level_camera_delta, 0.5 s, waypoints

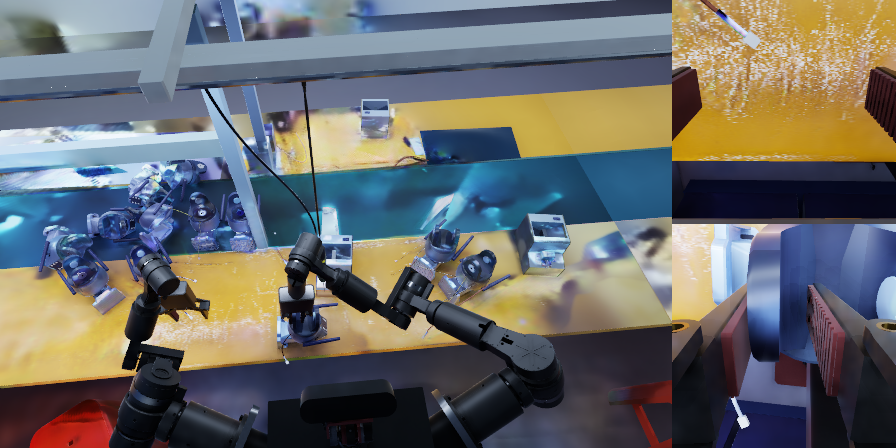R -150 1191 452, -11 99 5, 99 10 13, 27. L -499 1243 479, -1 100 -1, 100 1 8, 86. Camera 1350, -2 83 56, 100 2 0

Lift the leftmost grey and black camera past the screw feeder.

R500500501500501500523 L500500500500500500463
